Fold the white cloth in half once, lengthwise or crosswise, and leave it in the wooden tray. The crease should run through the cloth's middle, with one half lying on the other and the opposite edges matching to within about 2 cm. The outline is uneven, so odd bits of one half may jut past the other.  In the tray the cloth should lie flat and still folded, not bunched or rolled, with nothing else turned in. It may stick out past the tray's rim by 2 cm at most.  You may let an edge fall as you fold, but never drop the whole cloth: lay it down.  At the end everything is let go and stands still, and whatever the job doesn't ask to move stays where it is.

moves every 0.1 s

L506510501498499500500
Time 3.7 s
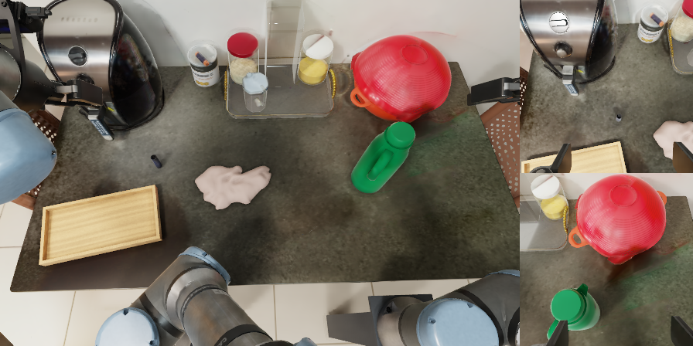C565 R603613336498588548600501502087 L421612331496588546600502504088

L511521502496499499500
L522542505493498499491
L532560507490497498490
L540574509487496498484
L545584509485495498484
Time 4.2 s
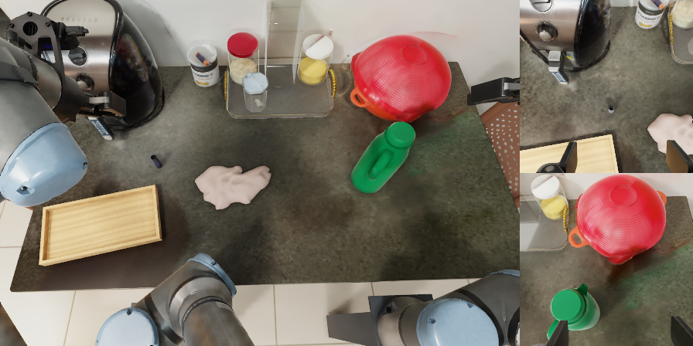C565 R603613336498588548600501502087 L428625333496592539600501506079

L548589509484495498486
L549591509484495498487
L550592509484495498486
L550593509484495498486
L551593509484495498486
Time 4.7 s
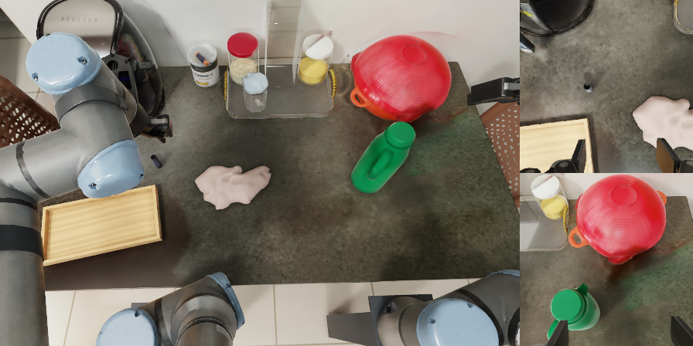C565 R603613336498588548600501502087 L442652336497597523599500512062

L551593509484495498486
L550593509484495498485
L549593508484495498487
L543590507485495498488
L538587506486496498489
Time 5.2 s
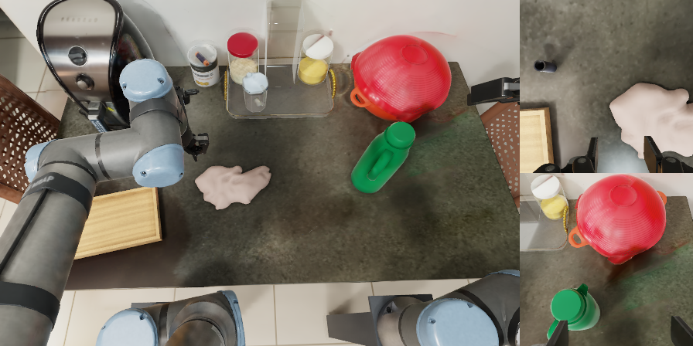C565 R603613336498588548600501502087 L457679339499600507599500517044

L529579504490497499495
L522572503494498499495
L514559501497499500500
L509547501
L505532500
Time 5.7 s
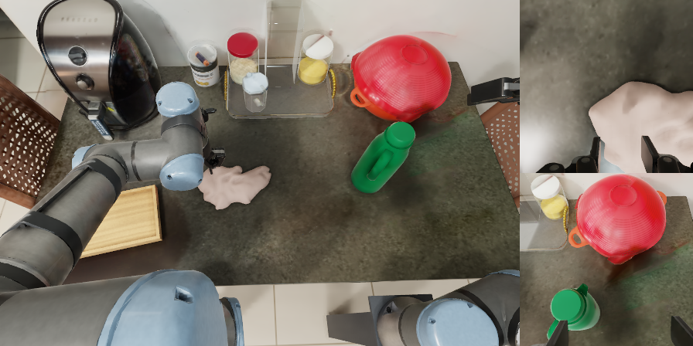C565 R603613336498588548600501502087 L463699340500600500598500519039

L503520500
L501511500
L501505500
L500502500
L500501500
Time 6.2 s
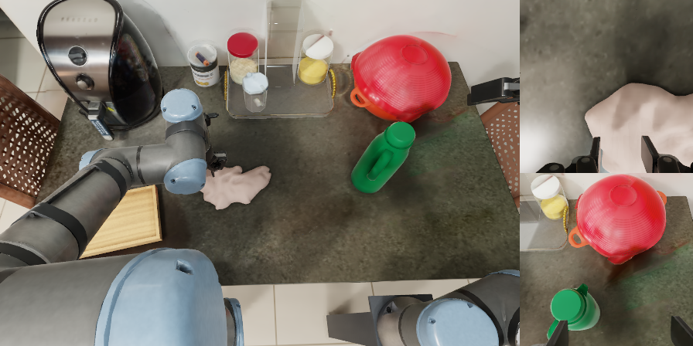C565 R603613336498588548600501502087 L463703340499600500598501519039

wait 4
L500500499
L500501499
L500502499
L500503500500499500500
L500504500
L500504500
L500505500499499499500
L500504500
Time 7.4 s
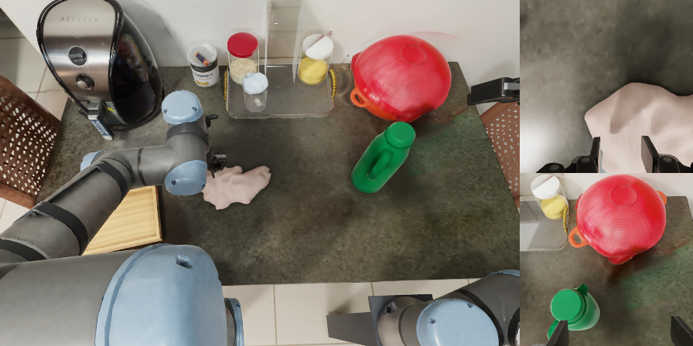C565 R603613336498588548600501502087 L463704339499600500598501520039

L500504500
L500504500500499500500
L500504501
L500504501
L500504500500499500500
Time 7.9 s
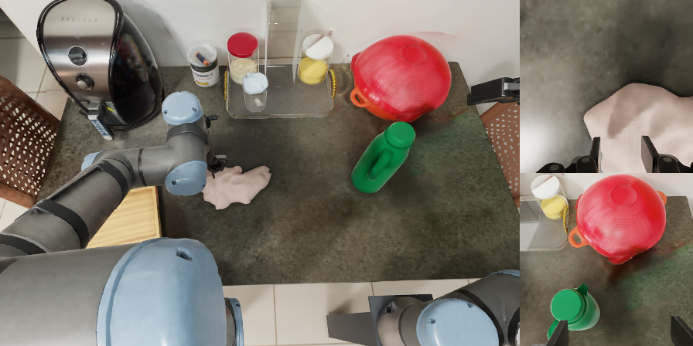C565 R603613336498588548600501502087 L463705339500600499598500520039

L500504500
L500504500
L500504500
L500505500
L500505500
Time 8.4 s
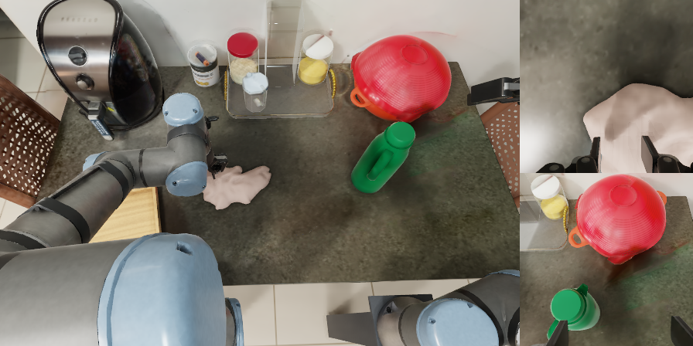C565 R603613336498588548600501502087 L463706339500600499598501521039

L500505500
L500505500
L500505500
L500504500
L500504500
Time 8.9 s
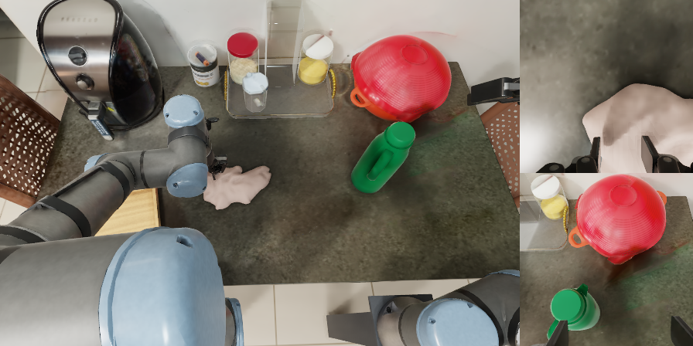C565 R603613336498588548600501502087 L463708339500600499598501521039

L500504501
L500504501
L500504501
L500504500
L500504500
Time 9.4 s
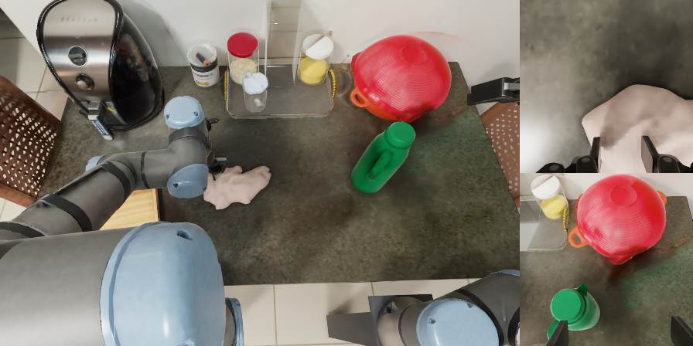C565 R603613336498588548600501502087 L463709339500600499598501521039

L500504500
L500504500
L500504500
L500504500
L500505500
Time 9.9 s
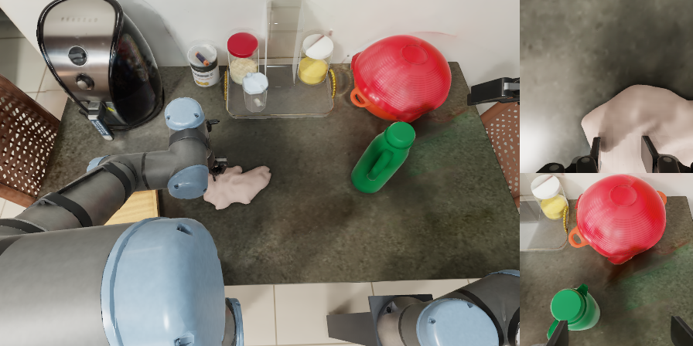C565 R603613336498588548600501502087 L463710339500600499598501521039

L500505500
L500505500
L500504500
L500504501
L500504501
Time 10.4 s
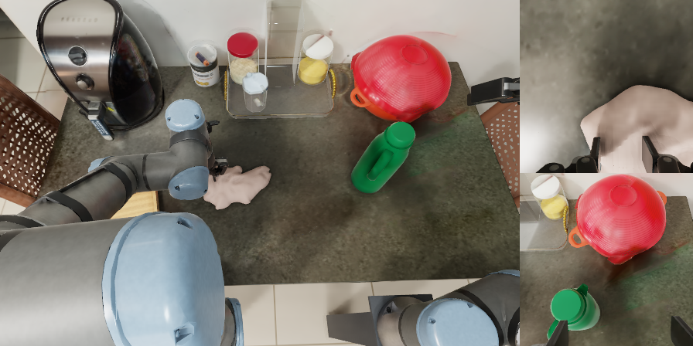C565 R603613336498588548600501502087 L463711339500600499598501521039

L500504500
L500500500
L500500500
L500499500
L500498499
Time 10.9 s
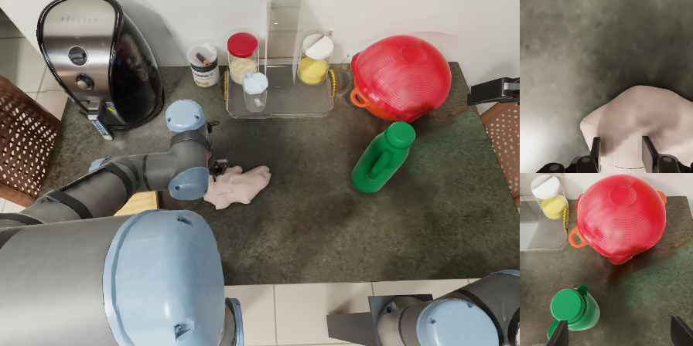C565 R603613336498588548600501502087 L463711339500600499598501521039

L500497500
L500497500
L500498501
L500498501
hold
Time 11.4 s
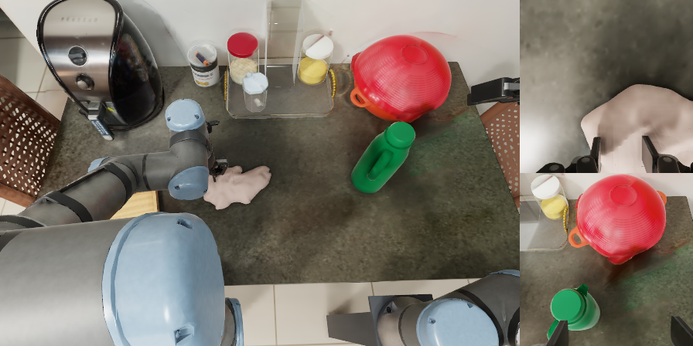C565 R603613336498588548600501502087 L464711339500600499598501521039

hold
hold
hold
hold
hold
L499500500500500500461
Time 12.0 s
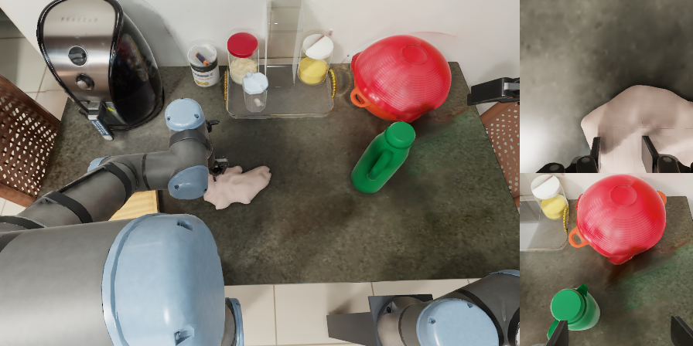C565 R603613336498588548600501502087 L464710339500600499598500521039

L499500500500500500461
L500500500500500500461
hold
L500500500500500500476
L500500500500500500478
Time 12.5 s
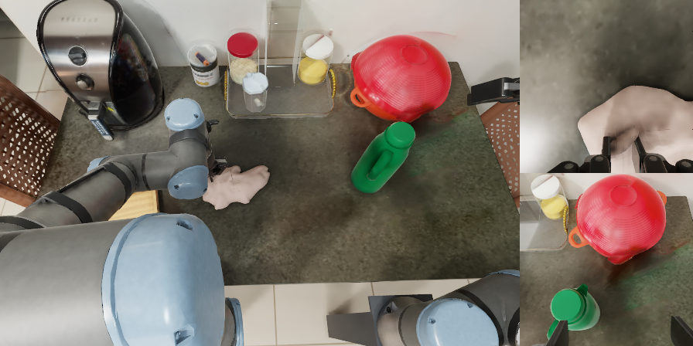C565 R603613336498588548600501502087 L463710339500600499598500521022

L500501500500500500478
L500500500500500500478
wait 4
L501497500502500492490
L501493500504500485490
L502491500506500474490
L503490500508500467490
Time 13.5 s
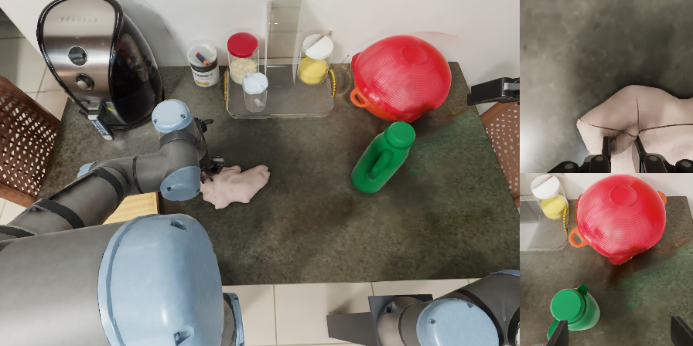C565 R603613336498588548600501502087 L464709339511599502597489521022

L504488500509500461490
L505486501510500458490
L506482502509500462490
L506478502509500467490
L509473503505499481490
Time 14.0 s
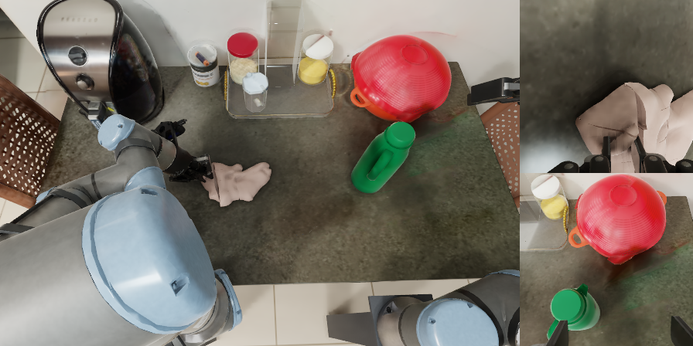C565 R603613336498588548600501502087 L465705339548587509585451518022

L513469504503499494490
L517465504499499509490
L521462506496500520490
L522463505494500526490
L521464505494500529490
